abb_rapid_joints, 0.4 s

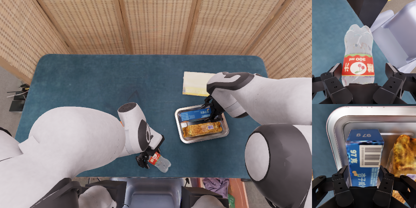R joints 2 20 -8 -138 41 142 -10, 451 -242 40, -9 36 -93, -97 -25 0, 57. L joints -20 10 -14 -157 -49 141 83, 205 12 40, -47 -30 -83, -82 49 29, 81. Camera 163 -7 873, 36 3 -93, 8 -100 0
T_ROB_R: MoveAbsJ [2.4,19.5,-7.6,-137.5,40.6,142.3,-9.9], vmax, fine, tool0;
T_ROB_R: g_MoveTo 57.0;
T_ROB_L: MoveAbsJ [-20.0,10.0,-14.5,-157.1,-49.5,141.2,83.0], vmax, fine, tool0;
T_ROB_L: g_MoveTo 81.5;

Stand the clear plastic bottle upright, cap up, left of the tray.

T_ROB_R: MoveAbsJ [3.1,8.7,-10.1,-138.4,31.3,133.8,-0.9], vmax, fine, tool0;
T_ROB_R: g_MoveTo 56.9;
T_ROB_L: MoveAbsJ [-20.4,11.4,-15.3,-156.5,-52.1,143.4,84.9], vmax, fine, tool0;
T_ROB_L: g_MoveTo 22.4;
